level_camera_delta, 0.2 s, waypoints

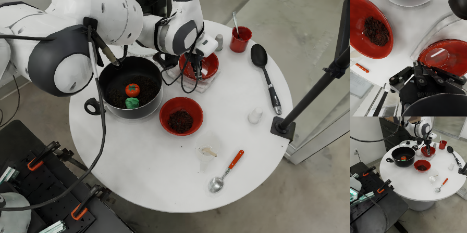R 91 796 581, 20 97 -12, -4 13 99, 8. Camera 871, -1 89 45, 100 1 0

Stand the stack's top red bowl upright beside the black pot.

R503503502501501499492
